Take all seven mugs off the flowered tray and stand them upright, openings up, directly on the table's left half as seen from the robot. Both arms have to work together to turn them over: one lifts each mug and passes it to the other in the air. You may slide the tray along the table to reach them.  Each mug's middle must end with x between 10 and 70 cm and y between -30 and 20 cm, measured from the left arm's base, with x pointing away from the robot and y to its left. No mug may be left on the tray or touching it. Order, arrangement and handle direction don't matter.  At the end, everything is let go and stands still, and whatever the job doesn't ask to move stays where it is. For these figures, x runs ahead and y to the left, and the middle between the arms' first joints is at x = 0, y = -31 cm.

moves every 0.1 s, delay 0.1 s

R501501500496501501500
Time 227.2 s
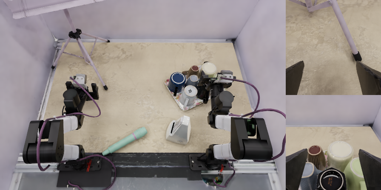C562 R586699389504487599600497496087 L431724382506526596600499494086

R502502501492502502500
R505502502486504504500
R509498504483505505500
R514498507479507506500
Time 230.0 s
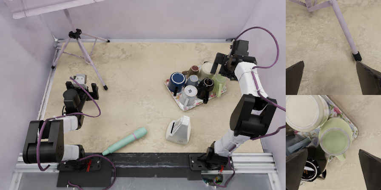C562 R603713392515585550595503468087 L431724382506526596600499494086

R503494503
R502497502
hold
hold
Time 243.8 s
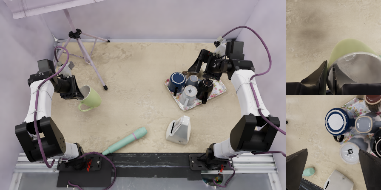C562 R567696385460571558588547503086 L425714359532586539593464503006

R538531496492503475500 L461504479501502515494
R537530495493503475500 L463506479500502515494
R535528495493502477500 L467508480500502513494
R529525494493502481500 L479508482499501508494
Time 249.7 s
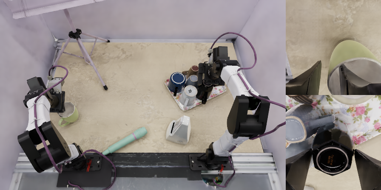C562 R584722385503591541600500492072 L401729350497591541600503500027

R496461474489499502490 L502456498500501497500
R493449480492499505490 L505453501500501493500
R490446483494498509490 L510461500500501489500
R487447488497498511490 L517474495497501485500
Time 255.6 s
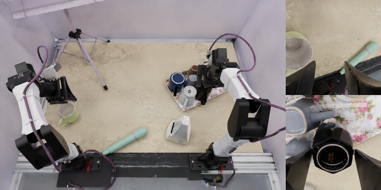C562 R583722383502591542600500495072 L425700350543581540588452501046

R498484475487500501460 L535499520501499482500
R497469477488499502460 L533498520501499483500
R496465481490499502490 L528498519501499486500
R493461484492499505490 L526497518502499487500
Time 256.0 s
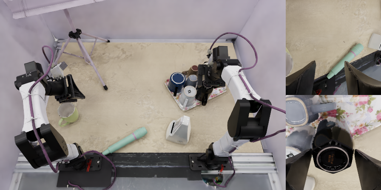C562 R582716379501594535600500495072 L433701353553575540581441502046

R489458489495498509490 L525497517502500487500
R486452493497498512490 L526497517501500486500
R486450500500499515490 L527496517502500486500
R486450503501500518490 L527497517501500486500
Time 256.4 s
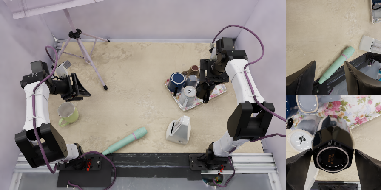C562 R580703379496594535600506497072 L439701356559570540576435503046

R486452505502501520490 L527497516501500487500
R486465502501501518490 L521496515502501489500
R480467505503501521490 L524495516502501488500
R475467508505502525490 L528496517502501486500
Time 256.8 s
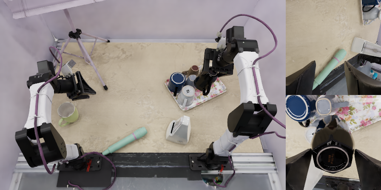C562 R579692381484591538598518497072 L444701359564565541570429503046

R466470510506502529490 L534497518501501484500
R460474511508502532490 L537496520501501482500
R454481507507501534490 L537494522502501482500
R452483504506500535490 L536492522502500481500
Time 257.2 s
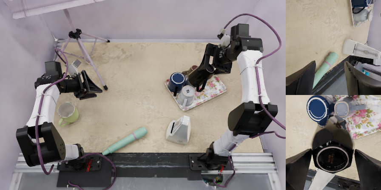C562 R572690384466585541592539495072 L453702361571557540561421504046

R450478501507500536490 L536492522502501481500
R449470502510500536490 L536491522503501481500
R448466502511499537490 L537490522503501482500
R447464502511498537490 L537490522503501482500
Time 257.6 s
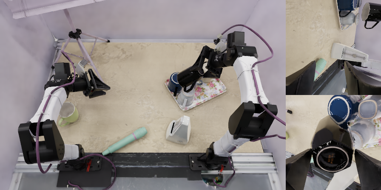C562 R562693383447574543579561492072 L462703365579547541549413506046

R446462503511497538490 L537488522504501482500
R447461503511497538490 L536488522504501482500
R448458501512496539490 L536488521504501482500
R450454500513495539490 L536486520505501482500
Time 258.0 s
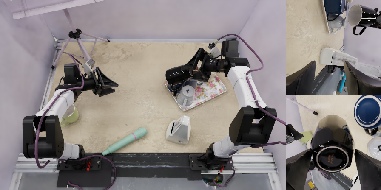C562 R550694383431556547559580492072 L472704370584536541536407507046

R451450496514494539490 L536486519505502482500
R453447494515493538490 L536485519505501482500
R455448488515492538490 L535484519506501482500
R457449484515491537490 L534484517506500483500
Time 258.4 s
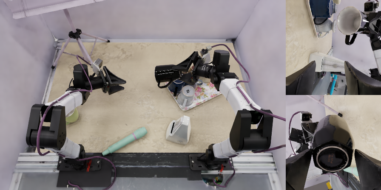C562 R537693383419532550533594494072 L482704374589523540522403508046

R470451485514491528490 L524484514506499487500
R477459486512492523490 L517484512506498489500
R484470488509492518490 L512485511506498490500
R487484489505493514490 L512489509505499491500
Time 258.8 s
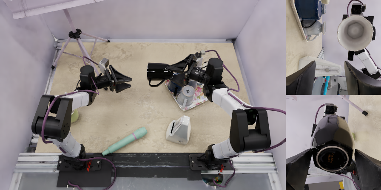C562 R530688380414510549512599501072 L487702377591513540512401506046

R488493489501493511490 L513493507504499493500
R490492491501494509490 L511494505504499494500
R492490492502495508490 L509493505504499495500
R493490493503495507490 L508494505504499495500
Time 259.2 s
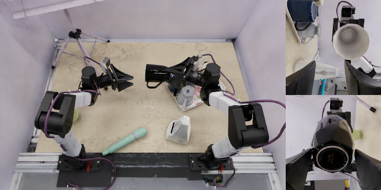C562 R527691378412506547506600498072 L489701378591508540507400505046

R493493494502495506490 L508496504503499496500
R493495494501495505490 L508496504503499496500
R493496494501496504490 L508496503503499496500
R494493494501496504490 L507497503503499497500
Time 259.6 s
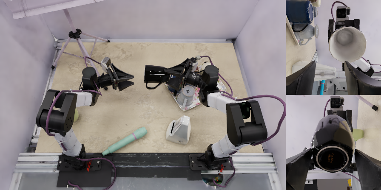C562 R526693378411505546504600496072 L490701378591506541505400505046

R495491495502496504490 L506498503502499498500
R497489496503497504490 L506497502502499498500
R497489496503497503490 L506498502502499498500
R497489496503497503490 L505498502
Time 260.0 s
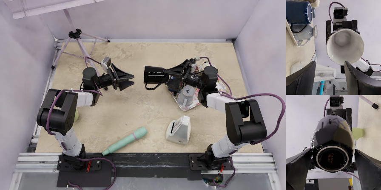C562 R526693377411505545503600495072 L491701378591505541503400504046

R497489496503497503490 L503499502
R497489497503497503490 L500498502
R498491497503497502490 L500498501
R499495499
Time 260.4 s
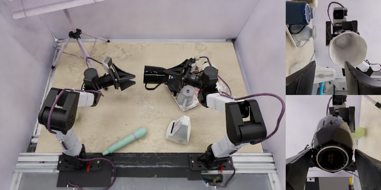C562 R525691376410502543501600497072 L491700379591503541502400503046

R499497500
R500499502
R500499503
R500499503
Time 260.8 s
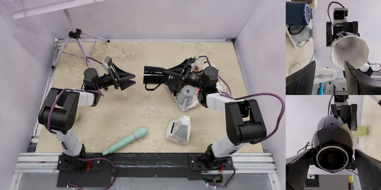C562 R525691376409501542500600498072 L491700379591503541502400503046

R500499502
R500498502
R500498502
R500498502
R500498502
R500499502
hold
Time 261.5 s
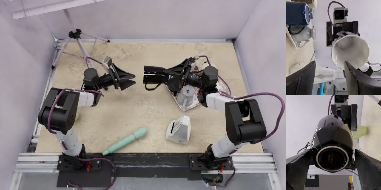C562 R525690376409501542500600498072 L491700379591503541502400503046

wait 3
L508498501
L515496501
L525494502
L530491505
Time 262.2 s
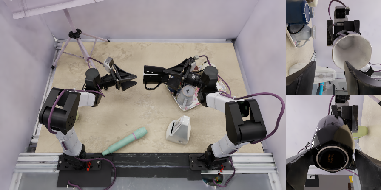C562 R525690376409501542500600498072 L494701378591504540502400504046

L531491508
L531494509
L526499509
L523500509
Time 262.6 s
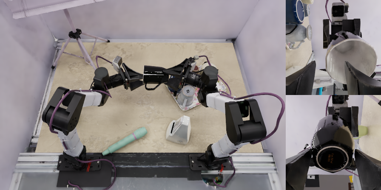C562 R525690376409501542500600498072 L506699377592504539503400503046

L515499509501497500500
L511497509
L505497508501498500460
L503496507502498500460
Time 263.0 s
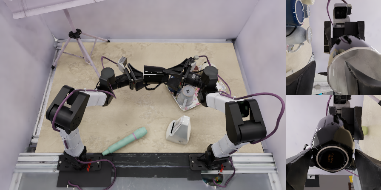C562 R525690376409501542500600498072 L510699378592504540503400504034

L501496506502499500466
L501496506502499500492
L501496505502499500493
L501495505502499500493
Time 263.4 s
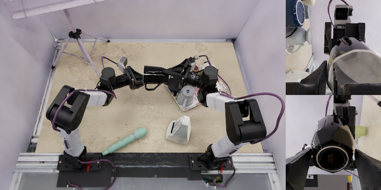C562 R525691376409501542501600499072 L510700378591505540504400505007

R500499500498500501515 L501495505
R500499500498500501515 L501495505503499499493
R500499499498500501514 L500495504503499499494
R500502498 L500493502503500498494
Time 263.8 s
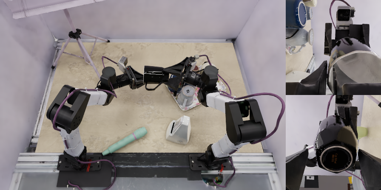C562 R525690377410501543500600499086 L510701379591506541505400505007

R500502498 L500492500503500498494
R500503498 L500492500503500498494
R500502497 L500493500503500498494
R504505497 L494489500
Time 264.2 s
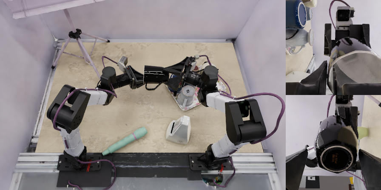C562 R525690377410500543500600498086 L510700379591506541504400505007

R509507498 L489486500
R514510498500500495500 L477479499502501503494
R519514498500501491500 L466472499501501507494
R518515498500501490500 L463469498501501508494
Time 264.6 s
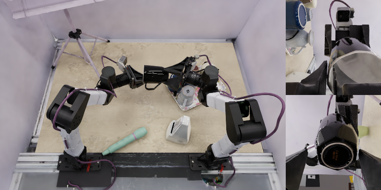C562 R527690377409502542501600498086 L507700380590509542507400505007

R517514497501501484500 L459471496502502512494
R514513497502501480500 L459483491500505517494
R512512498502501481500 L465497488497506518494
R515516497501502480500 L461507487494506519494
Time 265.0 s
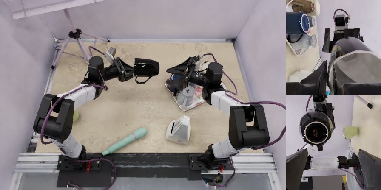C562 R530690377411512543514599502086 L494691384587517546520402499007

R518524498499503479500 L460514484493506519494
R520526499498504478500 L458515482493507518494
R522524498499504477500 L455513482494507518494
R522522496500503477500 L455509480495508517494
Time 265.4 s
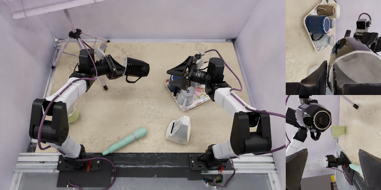C562 R533694377414526544530595502086 L481696386580536547540408502007

R522521495500503477500 L457507478495509516494
R523521495500503476500 L457508477494508516494
R524522495500503476500 L457512477492508516494
R524520495500503476500 L457517479491506516494
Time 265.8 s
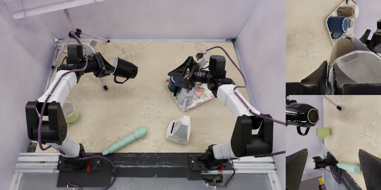C562 R537697377421540547547588503086 L467696387573550547557418498007

R525520494500502476500 L456521480490505516494
R525519494500502476500 L456522479489504516494
R526518494500502477500 L457520479489504515494
R526517493500502477500 L457516480490504515494
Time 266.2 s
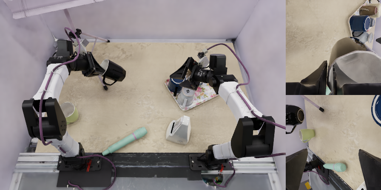C562 R542700377431554549563578502086 L452701388561565546573432499007

R526516493500502476500 L458515480491504514494
R525515493501502476500 L459515480490503514494
R524514492501501476500 L459516480490503514494
R523515491501501476500 L459515481490503514494
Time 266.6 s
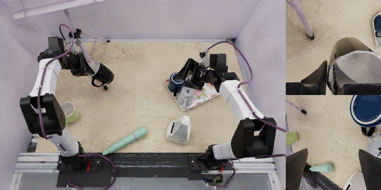C562 R547704377444565552576565501086 L437705389547576545585448499007

R523514492500501476500 L459515481490502513494
R524513493500501476500 L459515481491502513494
R525512493500501476500 L459515480491502513494
R525512493500501476500 L460514481491502513494
